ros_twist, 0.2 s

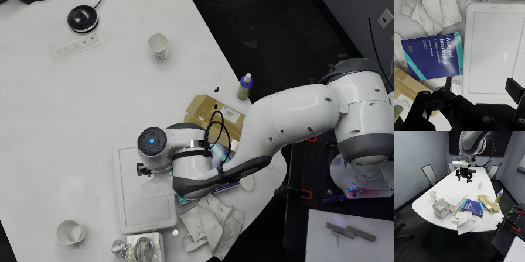R 624 125 311, 0 0 -100, 95 30 0, 88. Camera 486 355 1483, 5 -31 -95, -99 -15 0

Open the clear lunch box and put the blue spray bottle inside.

twist: {linear: {x: -0.001, y: -0.009, z: -0.115}, angular: {x: 0.00, y: 0.00, z: 0.00}}
gripper: {position: 0.048}
